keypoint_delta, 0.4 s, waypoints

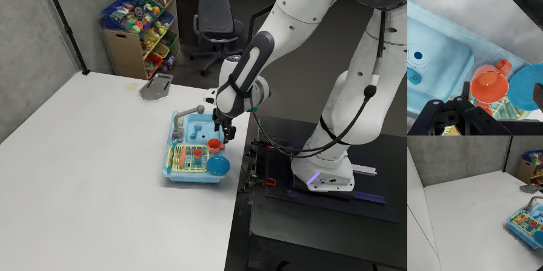R 73 721 608, -8 99 -10, 43 -6 -90, 77. Camera 908, 0 76 65, 100 0 0

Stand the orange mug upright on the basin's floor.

R484488494487494514491504505
